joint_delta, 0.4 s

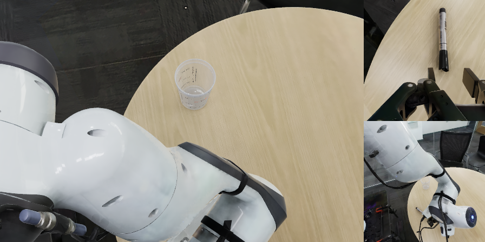R joints -4 43 -15 -113 38 120 13, 466 -73 82, -29 49 -82, 88 48 -2, 44. Camera 413 -234 1114, 9 36 -93, 97 -23 0

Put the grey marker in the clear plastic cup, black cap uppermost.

R495541532493531551484499
